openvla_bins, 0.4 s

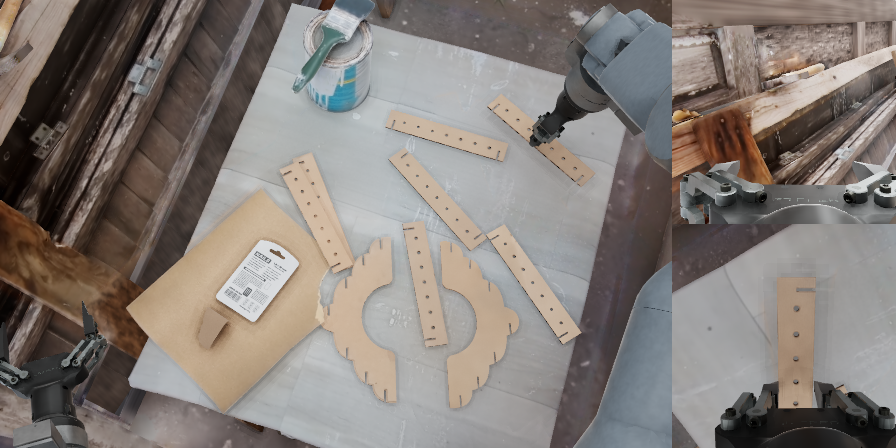R 324 -140 1320, -13 25 96, -73 64 -26, 33. L -390 117 1112, -29 -75 60, 96 -26 13, 103. Camera 1215, 0 -37 -93

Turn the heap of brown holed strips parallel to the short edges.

131 113 144 127 93 44 57 128 128 128 128 128 128 255
